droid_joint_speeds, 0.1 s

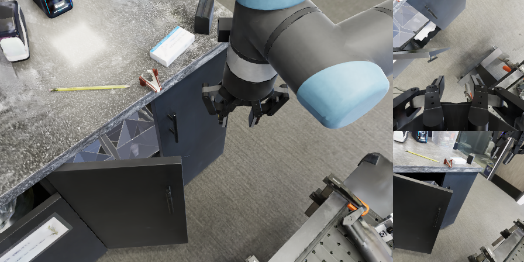R joints -192 -94 114 -112 -89 30, 468 39 171, 5 0 -100, -67 -74 -3, 40. Camera 263 325 714, 37 -34 -86, -67 -74 0

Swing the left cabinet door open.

[0.18, 0.67, -0.22, -0.50, -0.01, 0.17, 0.53]
